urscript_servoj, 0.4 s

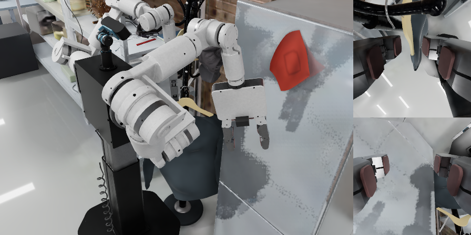R joints 111 65 94 106 153 -80 -34, 267 -521 1087, 31 -3 -95, -64 73 -23, 101. L joints -58 108 7 -72 -140 92 -50, 350 36 998, 17 12 -98, -57 -80 -20, 54. Camera -442 -1069 1793, 48 67 -56, 81 -59 0
servoj([1.9444, 1.1357, 1.6433, 1.8574, 2.6746, -1.4033, -0.5897]) # right
rq_move(0) # right
servoj([-1.0068, 1.8811, 0.1200, -1.2653, -2.4353, 1.6110, -0.8777]) # left
rq_move(119) # left

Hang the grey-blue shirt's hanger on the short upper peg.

servoj([-0.9777, 1.8841, 0.1835, -1.3747, -2.3826, 1.5263, -0.9183]) # left
rq_move(137) # left
